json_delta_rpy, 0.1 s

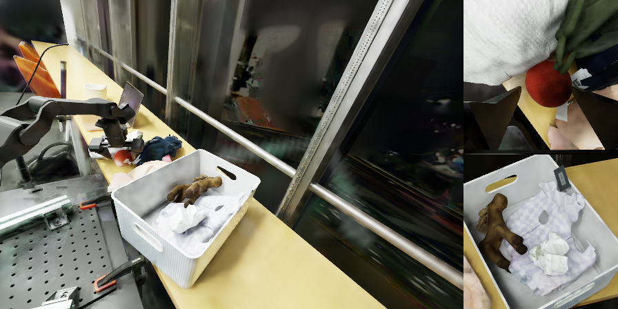R 406 366 46, 19 18 -97, 90 -42 9, 86. Camera 292 -401 545, 61 63 -48, 78 -58 22

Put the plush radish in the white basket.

{"arm": {"position": {"x": 1.0, "y": 0.7, "z": -2.6}, "rotation": {"roll": 0.1, "pitch": 0.1, "yaw": 0.0}, "grip": 0.53}}
